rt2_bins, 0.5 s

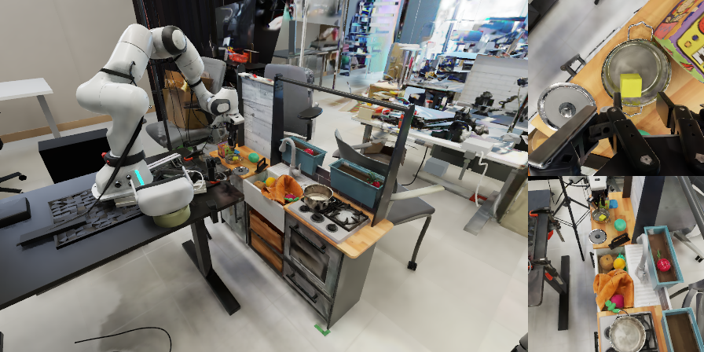R 575 224 211, 1 2 -100, 65 76 2, 43. Camera -124 -1055 890, 50 69 -52, 81 -59 0

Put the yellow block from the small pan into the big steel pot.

0 128 128 127 128 128 127 130
